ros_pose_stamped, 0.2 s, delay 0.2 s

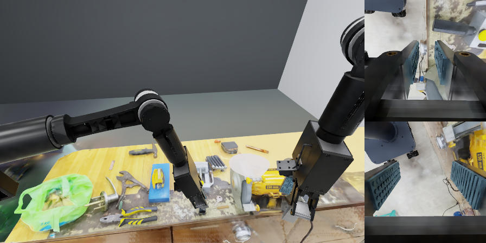R 327 -247 258, 0 0 -100, 94 -34 0, 63. L 404 -65 135, 5 -34 -94, 100 10 1, 20. Base. Camera 104 -1 653, 82 0 -58, 0 -100 0
right_pose: {position: {x: 0.3266, y: -0.2475, z: 0.2575}, orientation: {x: 0.819, y: 0.574, z: -0.001, w: 0.001}}
right_gripper: {position: 0.0629}
left_pose: {position: {x: 0.4039, y: -0.0652, z: 0.1351}, orientation: {x: 0.662, y: 0.729, z: -0.113, w: 0.133}}
left_gripper: {position: 0.0199}
base: {forward: 0.0000, left: 0.0000, turn_left: 0.000}

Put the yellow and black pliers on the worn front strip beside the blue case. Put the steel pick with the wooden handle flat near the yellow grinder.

finished: true
